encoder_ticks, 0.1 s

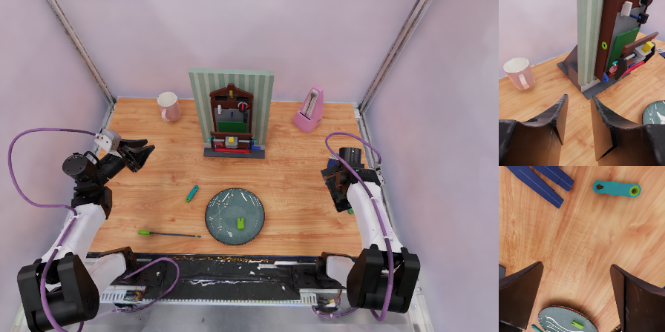R joints -5 69 51 -48 13 64, 255 -341 120, 35 -28 -90, -91 -34 -25, 84. L joints 15 60 28 37 52 -3, 333 252 255, 80 -60 4, -60 -80 0, 29. Camera -120 -49 917, 50 -1 -86, 1 -100 2
1990,2836,2623,1500,2200,2778,84,2215,2733,2369,2467,2636,2008,29

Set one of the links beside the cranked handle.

1945,2897,2647,1489,2277,2741,86,2215,2733,2369,2467,2636,2008,29
